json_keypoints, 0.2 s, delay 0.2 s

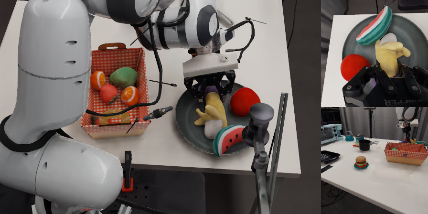R 373 -327 59, -37 -20 -91, -6 98 -19, 41. Camera -388 -197 1107, 58 1 -81, 2 -100 0
{"arm": {"points": [418.4, -303.6, 168.0, 375.2, -357.2, 65.0, 371.8, -297.0, 53.4]}}

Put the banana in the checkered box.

{"arm": {"points": [429.8, -293.6, 199.7, 385.5, -328.4, 93.2, 384.3, -307.7, 89.0]}}
